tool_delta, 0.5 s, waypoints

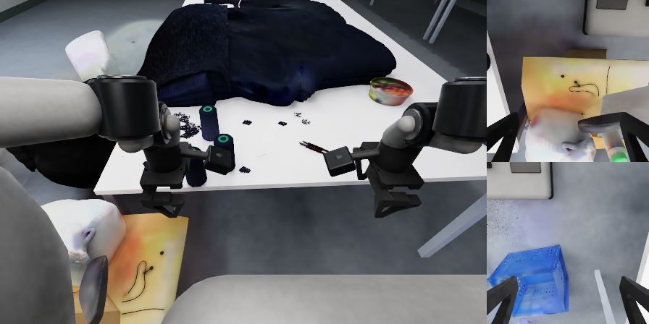R 250 381 283, 1 100 -1, 0 1 100, 89. L -133 380 282, -2 100 -2, 5 -2 -100, 89. Base. Camera 550, 0 72 70, 100 0 0

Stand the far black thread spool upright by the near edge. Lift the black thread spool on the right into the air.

R501501500500500500500 L500500500500500501500 B525502500
